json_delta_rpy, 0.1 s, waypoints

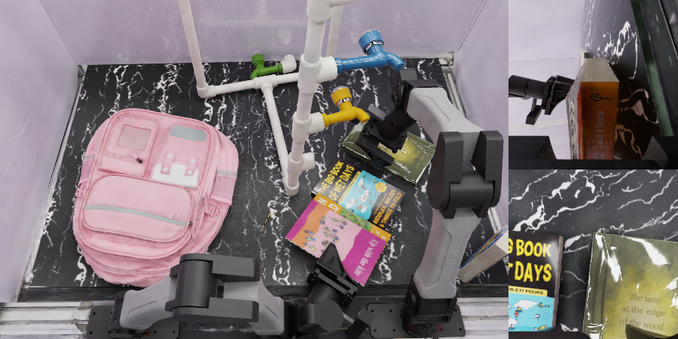R 396 -291 44, 12 28 -95, 88 -48 -3, 73. L 145 -128 41, 80 -57 -19, -15 12 -98, 30. Camera -175 17 953, 51 2 -86, 0 -100 -3

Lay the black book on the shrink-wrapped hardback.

{"right": {"position": {"x": -58.6, "y": 25.6, "z": 22.4}, "rotation": {"roll": 9.0, "pitch": 17.1, "yaw": 2.0}, "grip": 1.00}, "left": {"position": {"x": 0.2, "y": 0.7, "z": -0.4}, "rotation": {"roll": 0.1, "pitch": -0.2, "yaw": 0.4}, "grip": 0.00}}
